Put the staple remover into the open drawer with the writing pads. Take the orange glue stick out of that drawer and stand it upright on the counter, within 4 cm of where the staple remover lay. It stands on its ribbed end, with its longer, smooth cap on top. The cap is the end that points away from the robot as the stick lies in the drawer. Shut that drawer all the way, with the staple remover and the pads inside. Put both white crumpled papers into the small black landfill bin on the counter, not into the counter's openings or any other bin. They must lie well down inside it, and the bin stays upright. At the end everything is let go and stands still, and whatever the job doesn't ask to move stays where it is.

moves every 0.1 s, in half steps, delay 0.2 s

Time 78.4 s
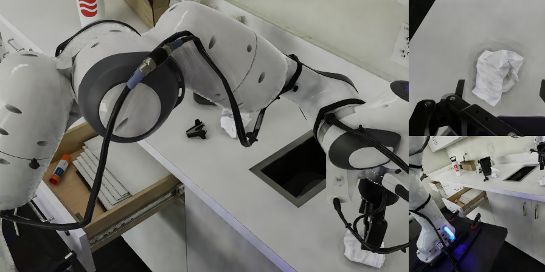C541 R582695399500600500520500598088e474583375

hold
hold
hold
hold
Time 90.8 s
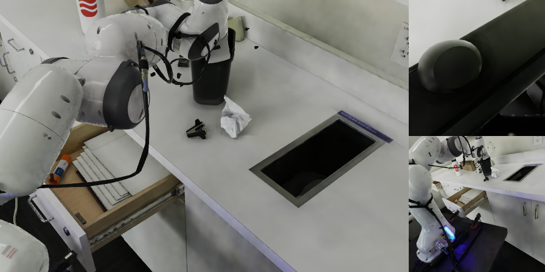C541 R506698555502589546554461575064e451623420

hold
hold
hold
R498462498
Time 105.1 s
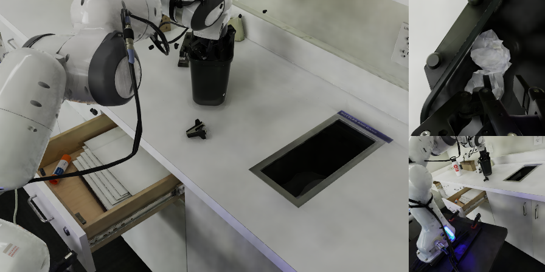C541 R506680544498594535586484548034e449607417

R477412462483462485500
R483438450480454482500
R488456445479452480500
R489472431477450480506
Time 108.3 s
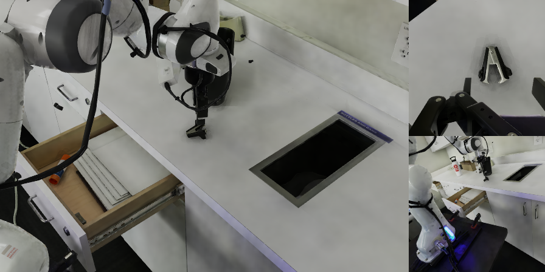C541 R497697496498600503487496599074e443580401

R515510495495490495500
R516504497495494495500
R516500497495496495500
R515498495495498495500
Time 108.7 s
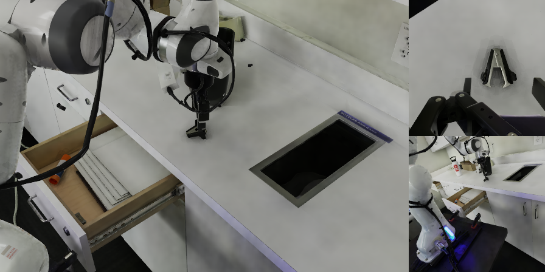C541 R497699495498600502481498598074e444581401

R515498495495498495500
R511500494
R507500494
R501500496
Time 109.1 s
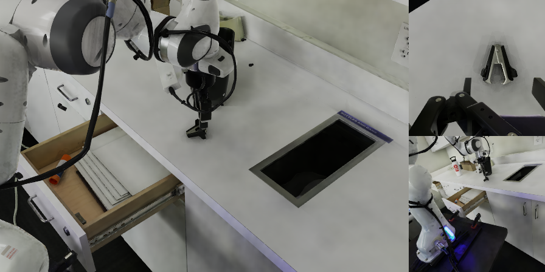C541 R499699495499600501479499598074e444581401

R497498497
R495498497
R497498497
hold
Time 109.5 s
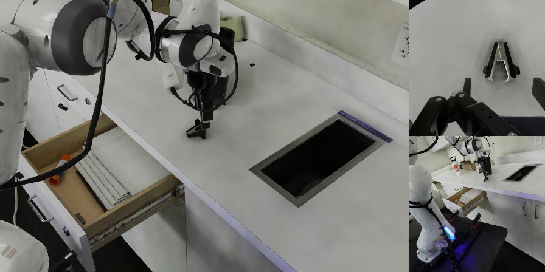C541 R499699495500600500478500598074e444582402

hold
hold
hold
R497520503500502500500
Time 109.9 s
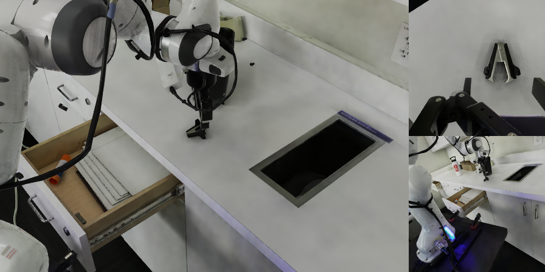C541 R499699495500600499479501598074e444582402

R495542505500506500500
R495560507
R498568509
R501552514504502499460
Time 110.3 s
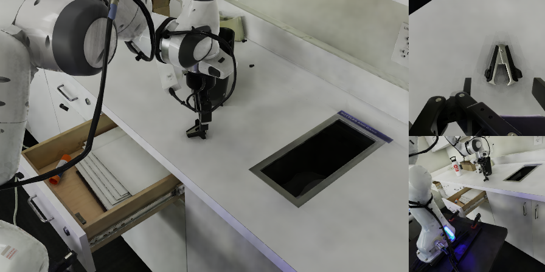C541 R498701494499600498481502598074e445582402

R503530516505500497460
R505512515506500499460
R505502515508500498460
R505500513506500499460
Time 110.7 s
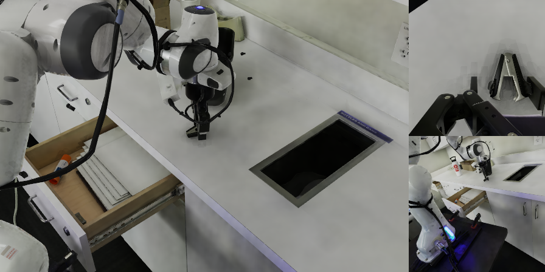C541 R498709494499600497482503598056e446586405

R503502512506500499460
R502504508506500499470
R499506504504500499475
R496506501502500500475
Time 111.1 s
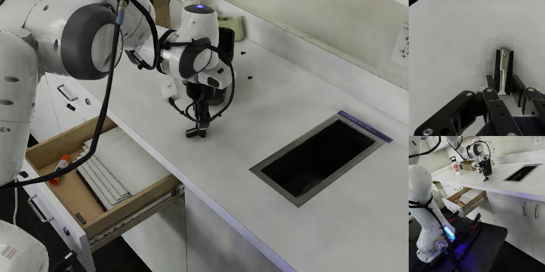C541 R499708495500600498482502598026e446586405

R496506499502500502475
R496506499
R495506497
R495506495
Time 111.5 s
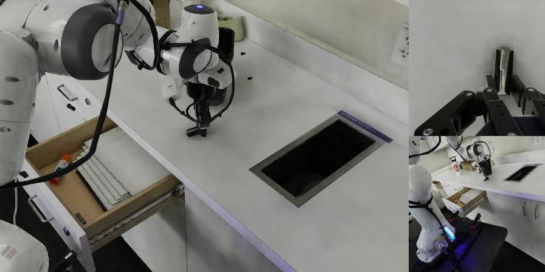C541 R499708496500600500482500598026e446586405

R495506495
R485476489500492500490
R476448485498482500490
R450440470498474500490
R429436456498468500490
R415440441498466500490
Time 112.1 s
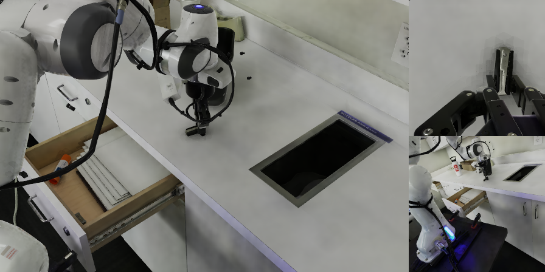C541 R498707496500600501479499598026e445585404

R409454432498466498490
R409466428497468497490
R410474425497468497490
R413488427497472497490
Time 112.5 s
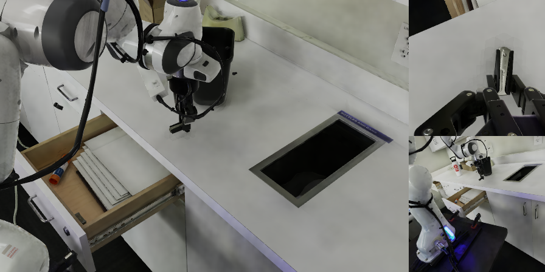C541 R486702492498600501466499594026e441577399

R415496428499474496490
R417504430499476496490
R443498445499480494490
R446504448499482494490
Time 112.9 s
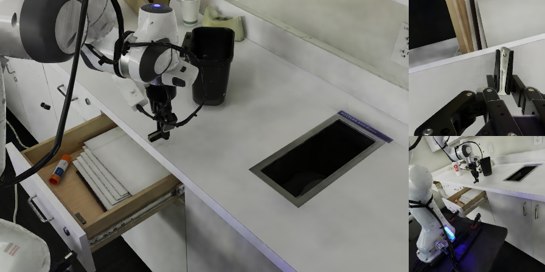C541 R472703485498600500455499589026e436571393

R444508451499482496490
R434518449499482496490
R450508458499486496490
R450514458501486496490
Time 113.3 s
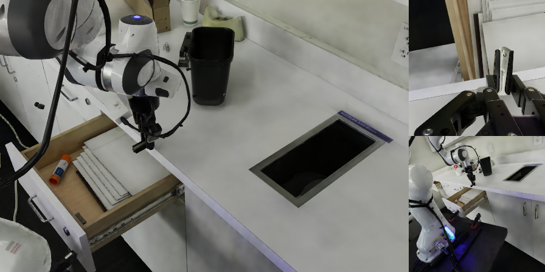C541 R463707479498600500449499586026e433569391

R448518458501488496490
R439526454499486496490
R453516463499490496490
R452520465499490496490
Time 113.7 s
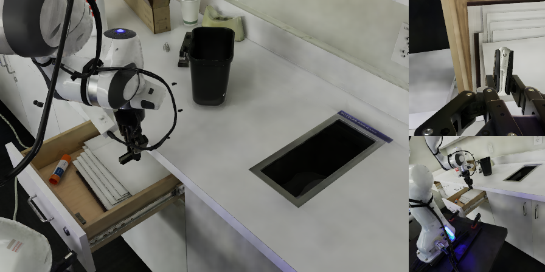C541 R454712474498600500445499583026e431568390

R450526466501492496490
R443536461501492496490
R454526469499494496490
R453534471499494496490
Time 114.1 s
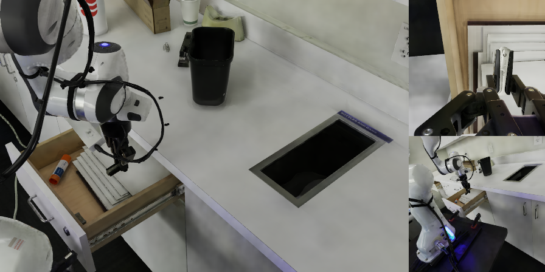C541 R446718469498600500441499581026e429568391

R451540472499494496490
R444550469499492496490
R440558468499492496490
R438564468499492496490
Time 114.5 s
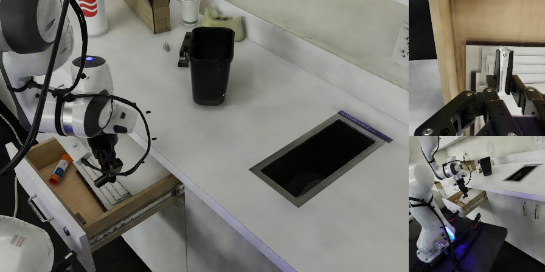C541 R438724465499600500439499579026e427569393

R449556474499494496490
R460556478500494498490
R472552484
R481546488
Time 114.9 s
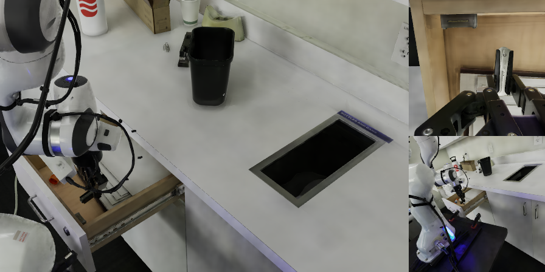C541 R428733460499600500436499577026e425573398

R488542492
R493538497
R498532500
R501528506
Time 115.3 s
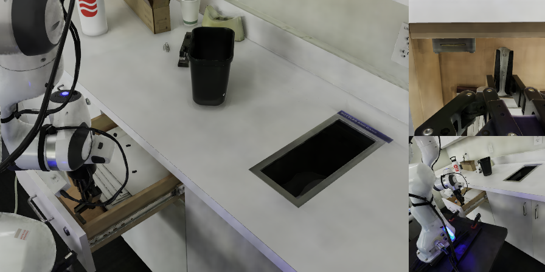C541 R424740457498600500436499577026e424577403

R504520507
R504518511
R504516511
R504518511
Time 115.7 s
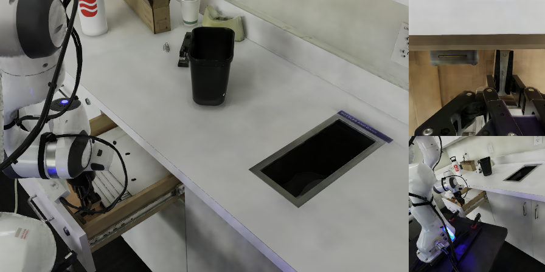C541 R424745456498600500436499577026e424580406

R504518511
R504514509499496496535
R504510509499496496535
R504504511499496496535
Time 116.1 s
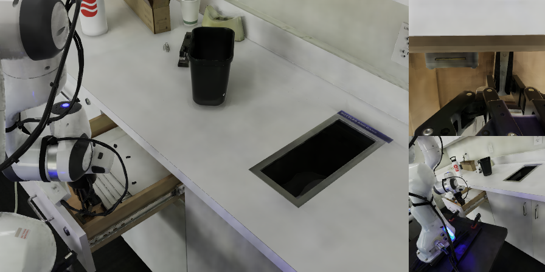C541 R424747456498600500436499577026e424582408

R504502509499498496526
R504500509499498496517
R504500509499498496507
R504500507
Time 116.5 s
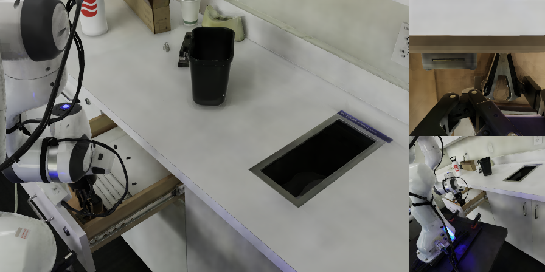C541 R424748457498600500435499576057e423583409

hold
hold
hold
R501500496
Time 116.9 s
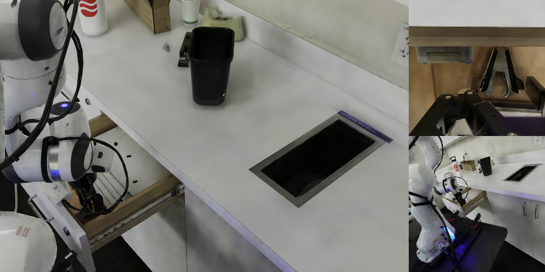C541 R424748458500600501435499576061e423583409

R501498496
hold
hold
hold
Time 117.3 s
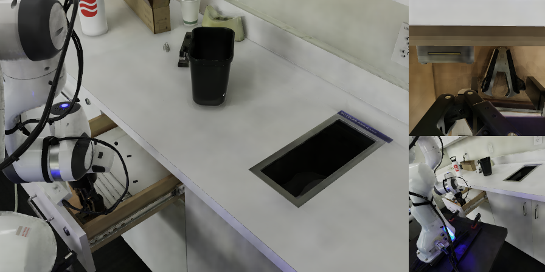C541 R424748458500600500435500576061e423583409

hold
hold
R498466500498496502500
R498434500497494503500
R490414512490482508495
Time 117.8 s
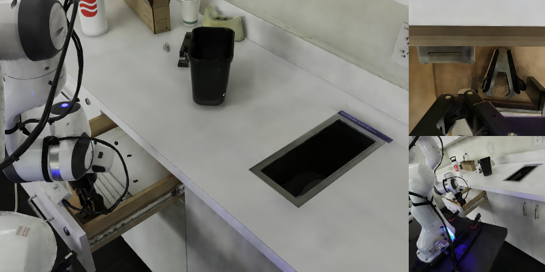C541 R424748457500600499435501576061e423583408

R484406522483470516495
R472424541480462521489
R463448557480458523494
R445478567481460525491
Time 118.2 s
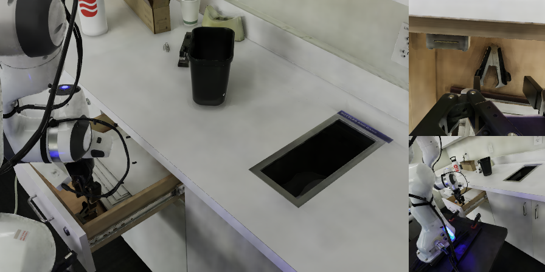C541 R422738459497600492429504570055e425578404

R430500573481462527500
R432514562485470526500
R426526565486472528500
R425528568486472530500
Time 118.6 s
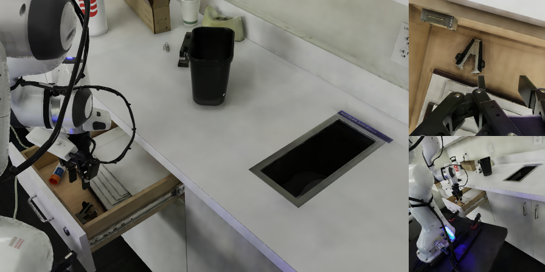C541 R417731467492598480417504555045e428578404

R432524564488476529500
R434524563488476531500
R439522556488476531500
R444520553488478531500
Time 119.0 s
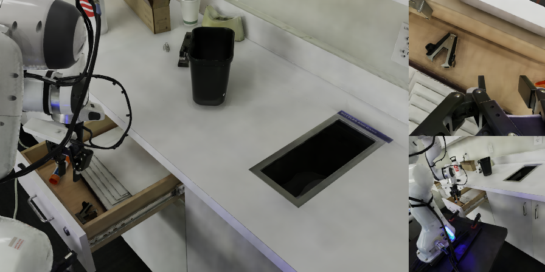C541 R408733475487595471410501543045e429586410

R454516543492484528500
R457516538492484528496
R462514533492484528500
R462512531494486528500
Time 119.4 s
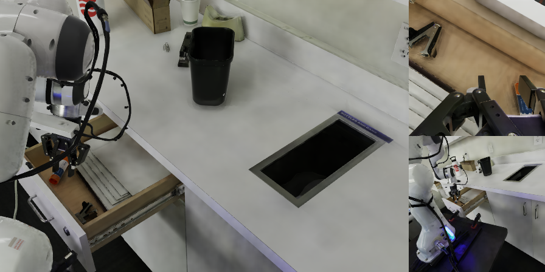C541 R403735480483592464406496533045e430594416

R464512530494486528500
R465510526495490526500
R467510526494486530500
R466512524494482536500
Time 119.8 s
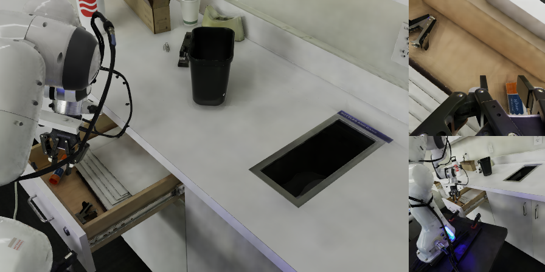C541 R400736483480589458404491527041e431601419

R468512523492482537500
R472512522495488532500
R474510522499494525500
R474506520502498520500
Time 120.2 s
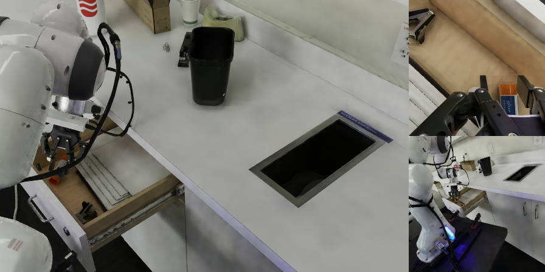C541 R399737484476584452403483519041e432607422

R475500516501500516500
R476496511501500516500
R478496511501500516500
R484500510503500512500
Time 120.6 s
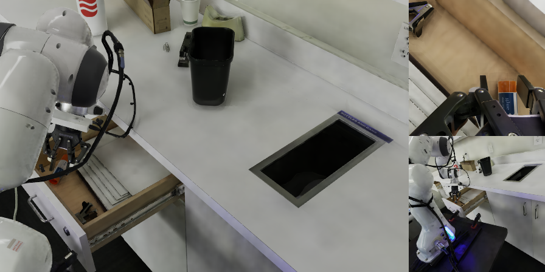C541 R398738485474583451404480517041e433610423

R491502506502500508500
R495502503
hold
hold
